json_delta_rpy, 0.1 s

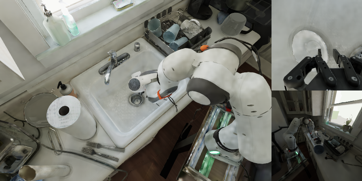R 560 -124 -138, 4 -52 -85, -13 84 -52, 32. Camera 335 373 835, 24 -39 -89, -84 -55 1

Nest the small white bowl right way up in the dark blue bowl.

{"arm": {"grip": 0.37}}
